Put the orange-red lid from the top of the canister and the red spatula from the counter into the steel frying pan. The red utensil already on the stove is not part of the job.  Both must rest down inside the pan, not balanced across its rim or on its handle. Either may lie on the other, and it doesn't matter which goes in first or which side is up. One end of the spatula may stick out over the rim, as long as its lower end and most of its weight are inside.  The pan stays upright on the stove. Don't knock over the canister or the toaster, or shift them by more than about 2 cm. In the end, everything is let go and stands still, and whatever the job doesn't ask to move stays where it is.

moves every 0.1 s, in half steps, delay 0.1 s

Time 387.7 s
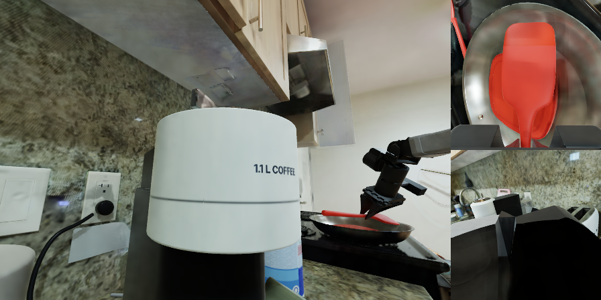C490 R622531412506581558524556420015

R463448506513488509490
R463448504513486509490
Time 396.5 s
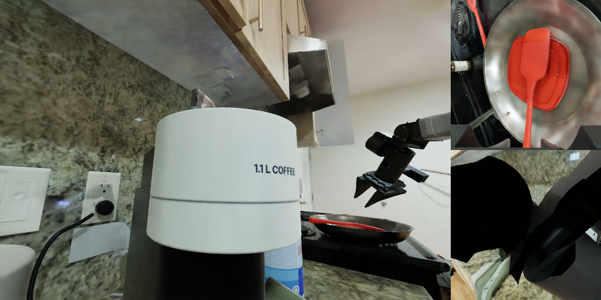C490 R616519405499577564525562425040

hold
R500504500
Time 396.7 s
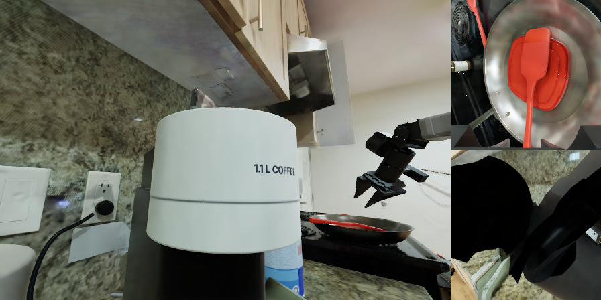C490 R616519405499577564525562425040

done
